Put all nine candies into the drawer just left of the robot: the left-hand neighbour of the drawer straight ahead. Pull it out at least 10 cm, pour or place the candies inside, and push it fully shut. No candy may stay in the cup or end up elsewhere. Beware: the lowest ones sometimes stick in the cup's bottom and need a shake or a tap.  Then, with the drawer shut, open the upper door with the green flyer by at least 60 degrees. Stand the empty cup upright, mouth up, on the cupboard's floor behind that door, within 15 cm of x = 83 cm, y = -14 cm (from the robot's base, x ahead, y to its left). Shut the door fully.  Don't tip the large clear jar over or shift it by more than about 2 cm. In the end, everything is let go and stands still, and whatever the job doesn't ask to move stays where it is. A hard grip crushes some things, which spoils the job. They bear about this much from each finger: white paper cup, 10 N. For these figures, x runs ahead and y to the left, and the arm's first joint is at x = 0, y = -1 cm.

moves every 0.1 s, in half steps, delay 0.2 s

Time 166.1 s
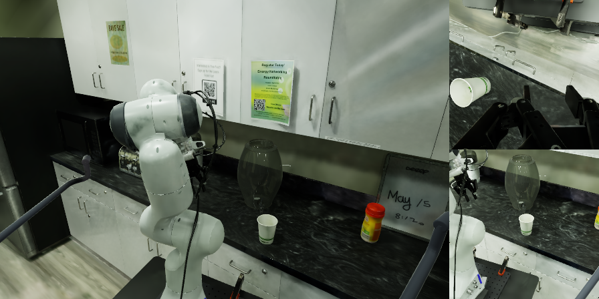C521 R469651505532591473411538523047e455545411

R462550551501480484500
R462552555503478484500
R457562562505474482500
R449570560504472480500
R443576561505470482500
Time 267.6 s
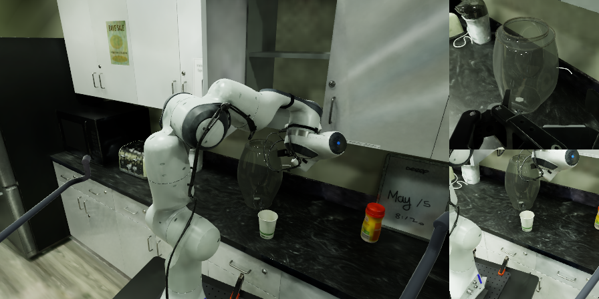C521 R563613522478545587597500524088e476545413

R500580474500488504500
R498590470500486504500
R500572476500490504500
R498576474500488504500
R496578470502488504500
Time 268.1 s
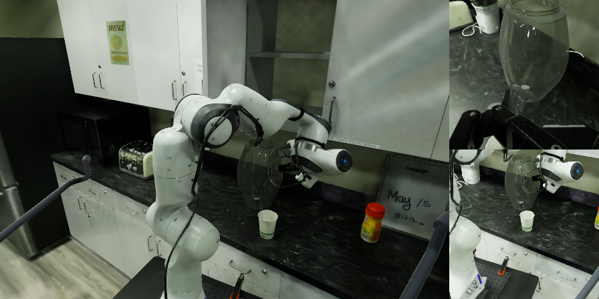C521 R564628517472545585595501531088e482546419

R495588464502486504500
R498570470502490504500
R496574470502490504500
R493578468502488504500
R491586465502486504500
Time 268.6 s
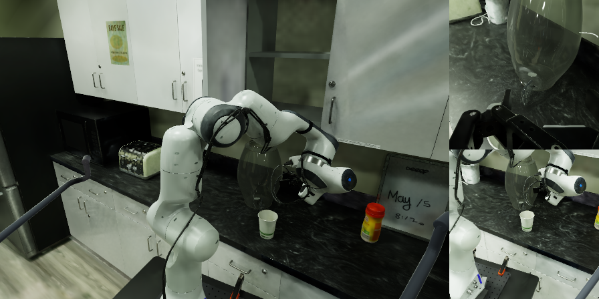C521 R563641513467544583593501537088e489549424

R494570470500490504500
R494574470500490504500
R494576470502488504500
R491586467502486504500
R496568472502490504500
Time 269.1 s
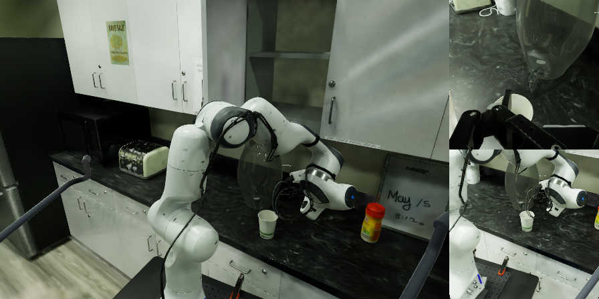C521 R561654508461544581590501543088e495552429

R498574474502490504500
R496578476502488504500
R494586476502486504500
R499570482502488504500
R497576484502488504500
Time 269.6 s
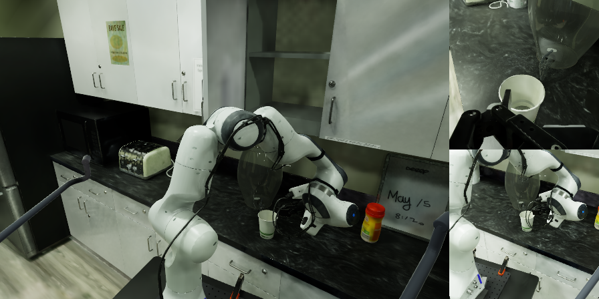C521 R559668503456543579588501548088e502557434

R493580489504488504500
R489586489504488504500
R491572491504490504500
R492566495502490504500
R494556496502490504500
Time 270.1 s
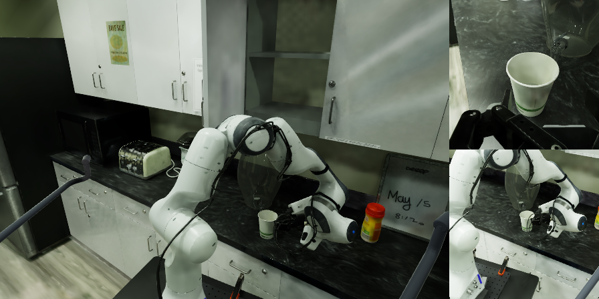C521 R557680500452541577585501553088e509563439

R496548498504490504500e539540513
R496542498504492504500e535536509
R498536496504494504500
R498530494502494504500
R498526496502494504500
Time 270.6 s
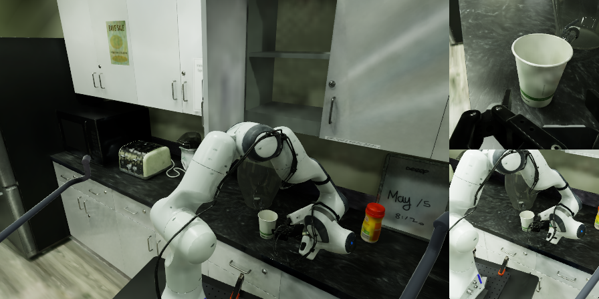C521 R554691499448539576583500556088e515570443

R498524498502494504500
R498524498502494504500
R496524496500494504500
R498518496
R500512496
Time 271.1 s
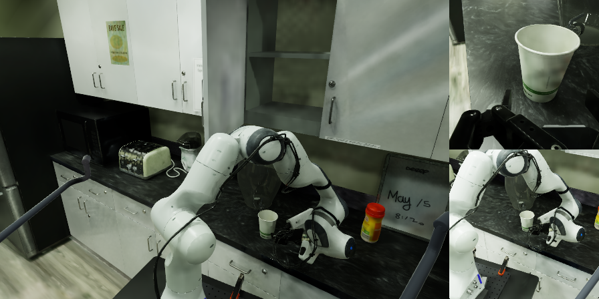C521 R553695499447538575582500558088e518572444

R502508498
R502504498
R502504496
R500504496
R498504496
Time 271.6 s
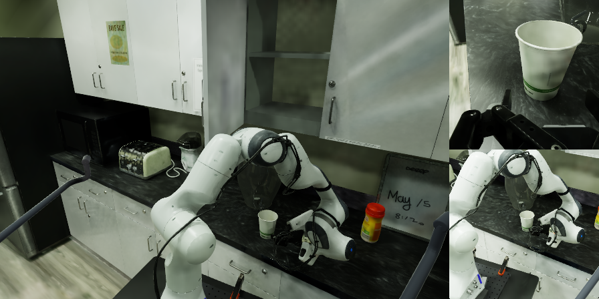C521 R553696499446538575581500559088e519574445

R498502496
R498500496
R498498496
R498498496
R498498496
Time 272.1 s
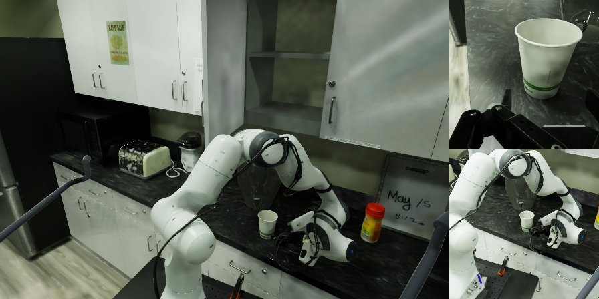C521 R554697499445537575581500559088e520575445

R498498498
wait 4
R486510521
R472524544
R461536563
R463540563
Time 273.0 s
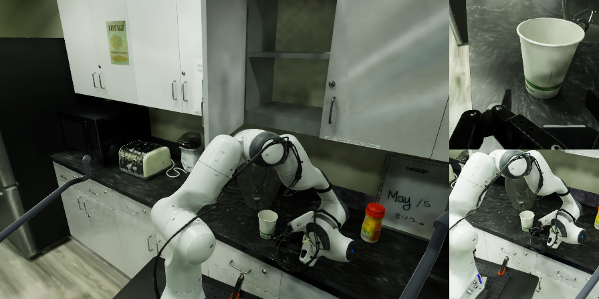C521 R553697499444537574580501560088e520575445

R465540561498506498500
R470534555498508496500
R476526548498508496500
R479520540498508496500
R481518536498508496500
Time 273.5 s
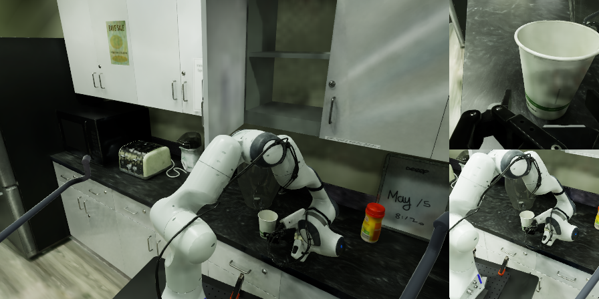C521 R546701509442536573578501562088e519577449

R484518529498510496500
R486516527498510496500
R486516525498508496500
R486514523498508496500
R486514523498508496500
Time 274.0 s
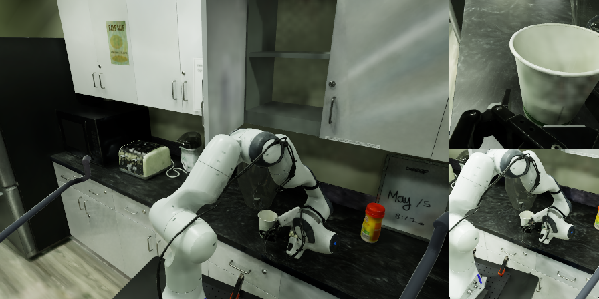C521 R543702513442536573578501562088e518577451

R490514521498508496500
R493512515498508496500
R495512512498510496500
R497512510498510496500
R497512508498510496500
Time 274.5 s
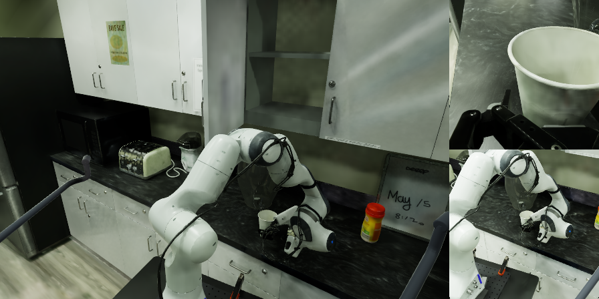C521 R541702516441536573578501562088e517577452

R497512508498508496500
R495508506498506498500
R496502504
hold
R500496500
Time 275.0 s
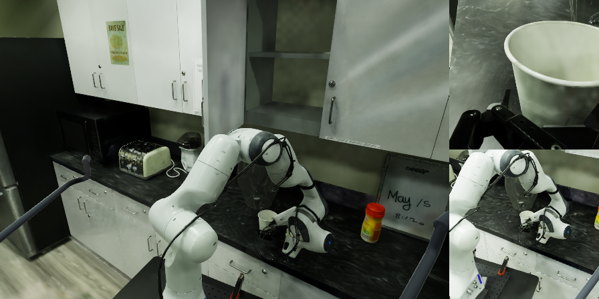C521 R541704517444537574580502560088e516577453

R502496498
hold
hold
hold
hold
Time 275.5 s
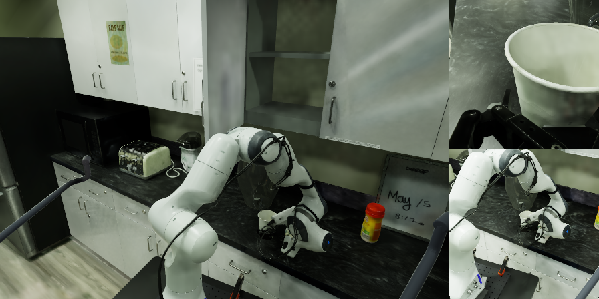C521 R541704517445538575581501559088e516576452

hold
R502500498502500500486
R502500500500500500486
R502500500500500500489
hold
hold
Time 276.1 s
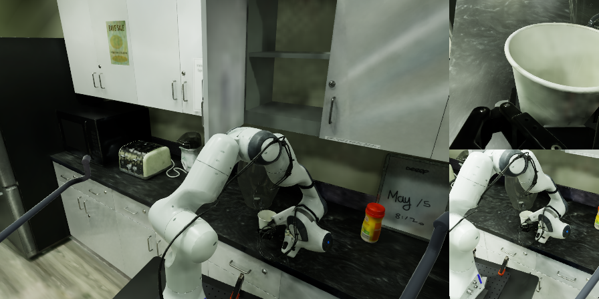C521 R541704517445538575581501559074e516576452

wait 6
R500486500
R500472500
R500438500
R498406498
R494416495
R489438489
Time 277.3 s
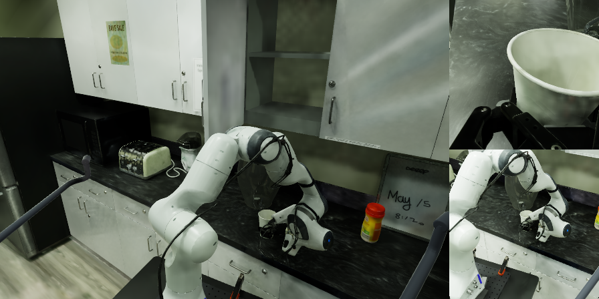C521 R542700518446537575581499559073e515575451

R483466487496498504500
R481490488494496504500
R481500488494496504500
R487500491494496504500
R494496496
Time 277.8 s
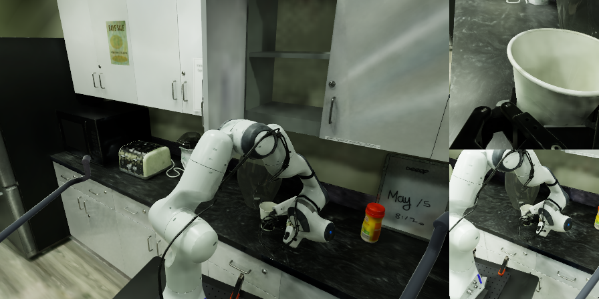C521 R542691518447537576581498558073e511569448

R498494500
R500492502
R502494502
hold
hold
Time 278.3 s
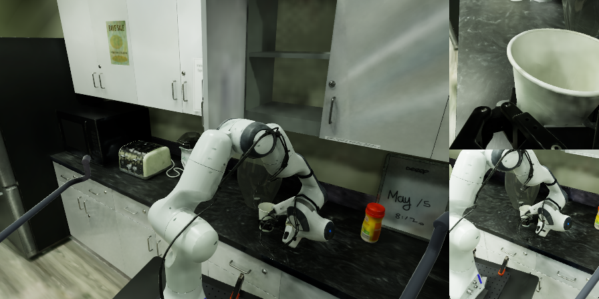C521 R541691517445538574581501559073e510568448

hold
hold
hold
R513456511500506500500
R526410522500510500500
R534368529502516498500
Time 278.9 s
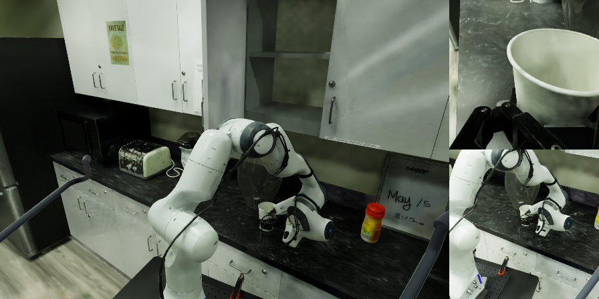C521 R541691517445538575581501559073e509567447

R537340533502520498500
R533332531500522498500
R528338528498524498500
R524346526498526496500
R522350524496526496500
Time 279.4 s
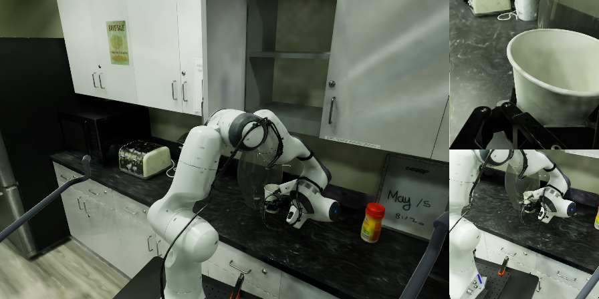C521 R548667523451536579585501553073e501558440

R522352520496526498500
R522352518498526498500
R521352514498526498500
R519352512496528498500
R517352513496528498500
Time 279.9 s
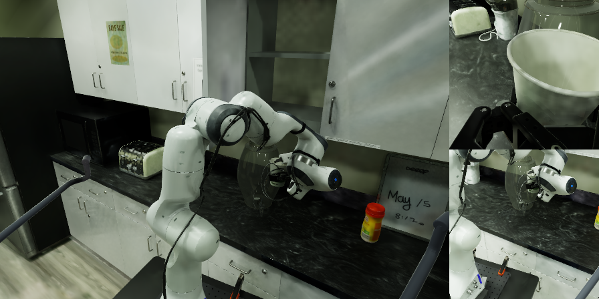C521 R553637528462536585591501541073e487549427

R515350515496528498500
R513348517498530498500
R516348519498530498500
R516346521498532498500
R518346521498532498500
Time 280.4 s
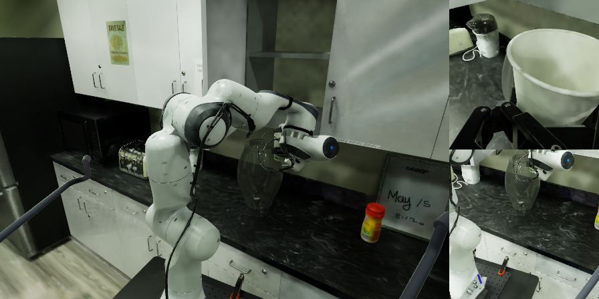C521 R556607530475536590597501526073e475545414

R518346523496534498500
R518346523496536498500
R519348533498536498500
R521352540500534498500
R527396564500526498500
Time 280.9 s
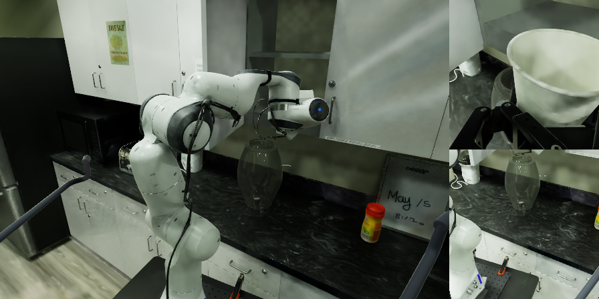C521 R558578533493537593600501507073e466545406

R535440585498518498500
R544478603498512500500
R547500590498510500500
R552506598498508500500
R553504604500506498500
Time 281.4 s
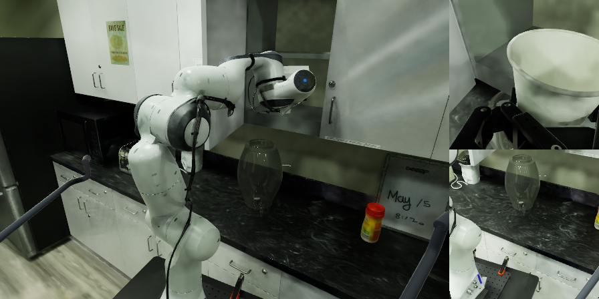C521 R558560542503537593600501496073e464545407

R549500614
R542498599
R542500603
R545500607
R545498611
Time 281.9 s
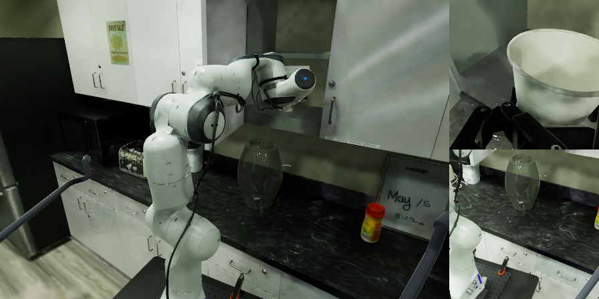C521 R564562556504538592600501495073e472545419

R540500601
R537516583
R531528564
R528532548
R523530540
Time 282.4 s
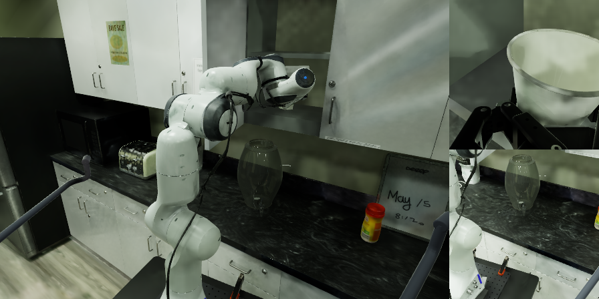C521 R567563569504538592600501495073e479547428

R519522535
R517516533506504498500
R515514533506504498500
R515514533506502498500
R515516533506502498500
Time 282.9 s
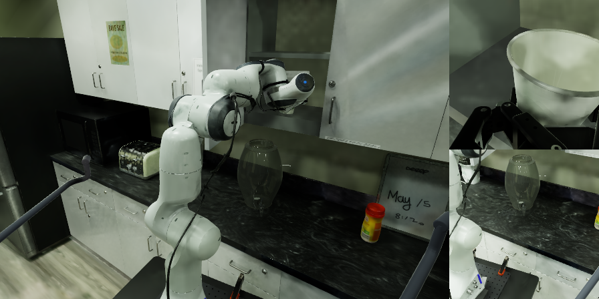C521 R569569572505540591600502494073e481548432

R514510529508502497500
R514508529508502495500
R514506529508502495500
R512504527508502495514
R512502525508504497514
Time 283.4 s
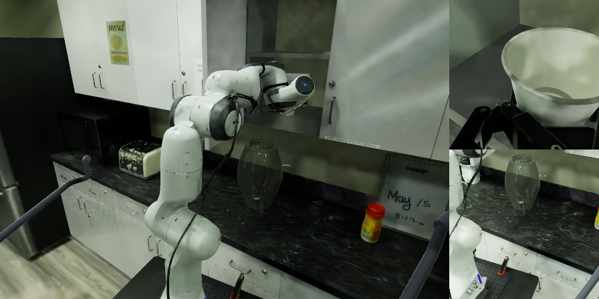C521 R569571573504540591600502494073e482549433

R512500525506504498511
R512500523506502496500
R512500523506502498500
R512502521506502498500
R509502515
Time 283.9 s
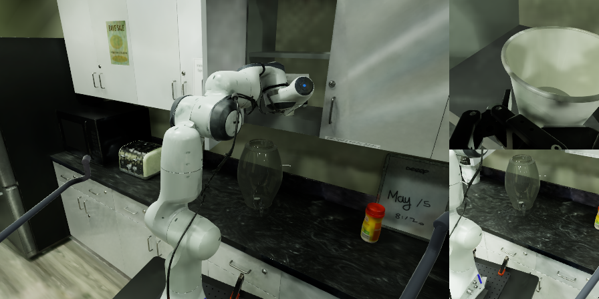C521 R570572574505540592600501494088e482549433

R507500507
R504498502
R502496498
R500496496
R500498494
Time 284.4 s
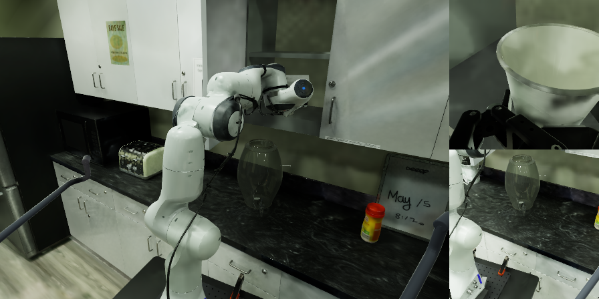C521 R571572577506538592600501493088e483550436

R500500494
R498502496
R498502496
R496502496
R496502496
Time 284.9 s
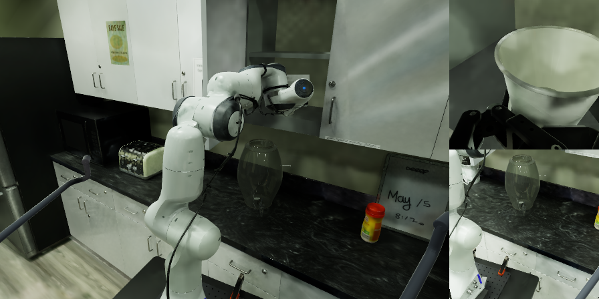C521 R571572577507537593600500493088e483550435

R496502496
R496502496
R496502496
R496502496
R496502496
R496502496
R496502496
R491498467
R487492439
R481488411
R480488421
R475488416
R473490412498496498500
R472490404
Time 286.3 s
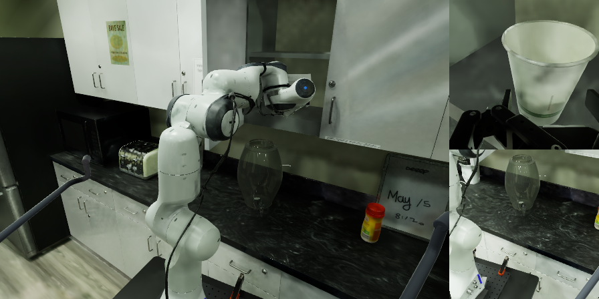C521 R570570568507537593600500492088e479547429

R477494420
R467488420494494495500
R457484421489492491500
R451480416485490487500
R460484431485492491500
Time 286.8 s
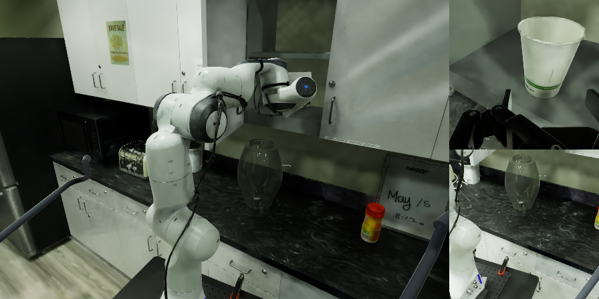C521 R566567554506537593600498494088e472545418

R458484427485492491500
R456486425483492491500
R453484418481492489500
R462488433483496493500
R460484429483496493460
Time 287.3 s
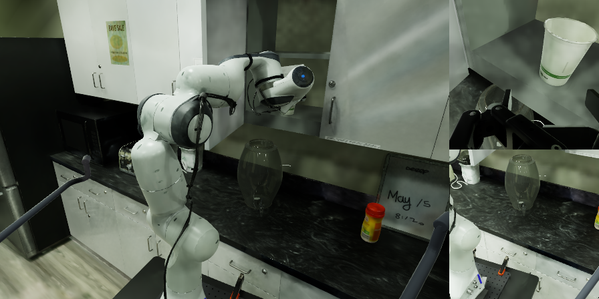C521 R558562543504543590599488502088e464544409

R456486427483496491460
R451484420481496489460
R463488435483498491460
R458484433483500491460
R456484431483500489460
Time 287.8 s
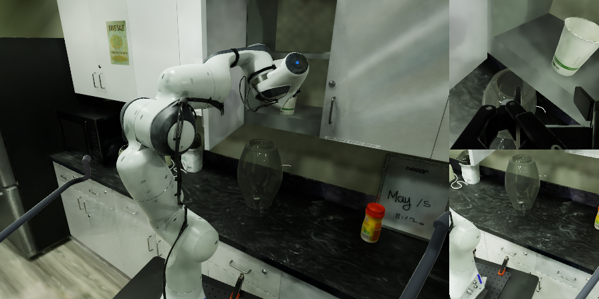C521 R550558532503548587598481508066e456546402

R450482426481500488460
R463486439485502491461
R461484435485504491470
R458486431483504489480
R454484424481504488489
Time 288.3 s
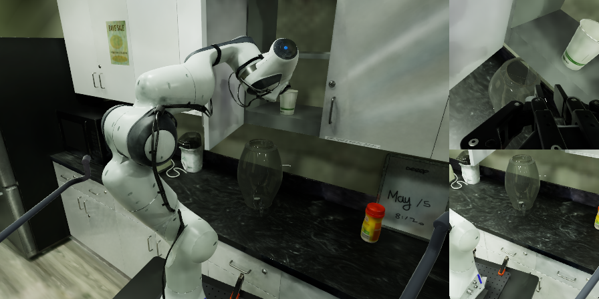C521 R540553521504554584595473513020e447548394

R465486439485504489500
R463484435485506489500
R460486431483506487500
R454486425481506486500
R467488438485506489500
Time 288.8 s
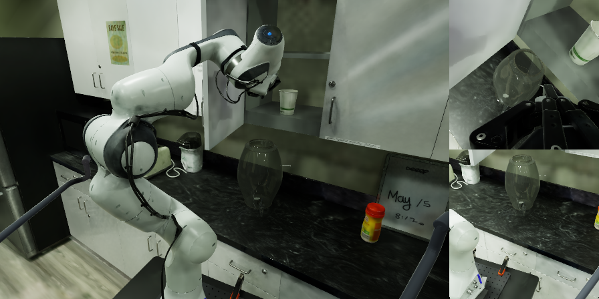C521 R530549510507560580592465518000e437553388

R463486437485508489500
R460488433483508487500
R456486425481508484500
R467488438485510487500e468530475
R463486437485510487500e468532475
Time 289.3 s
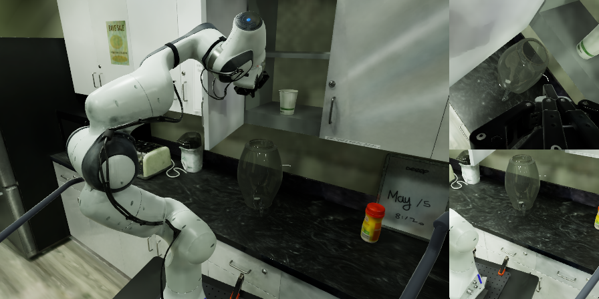C521 R519546500512566574588458523000e429559384

R459488435485510485500
R450486430483510483500
R463488443485510487500
R457486443485512485500
R453484444485512483500
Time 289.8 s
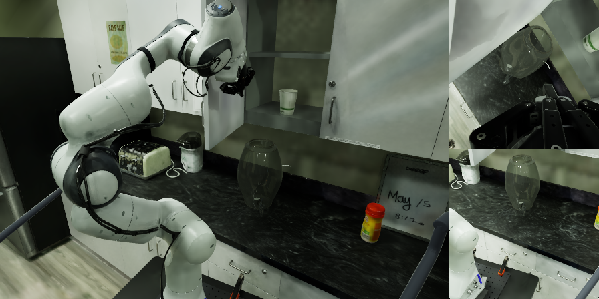C521 R509544490520570568583450527000e421566379

R447482440482512479500
R460480451485512485500
R454476454485512483500
R448472458484512479500
R439470461482512475500
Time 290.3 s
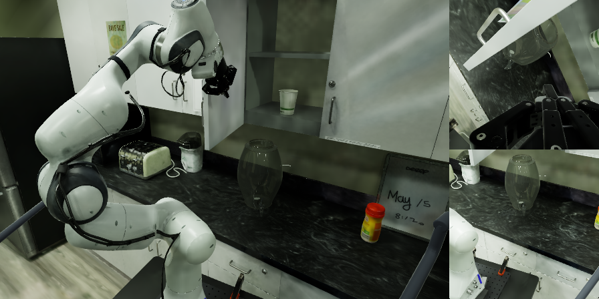C521 R496544482528573562576444532000e414573376

R455470468486514481500
R450468474486514479500
R446468480484514477500
R439466487482512473500
R432466502481514469500
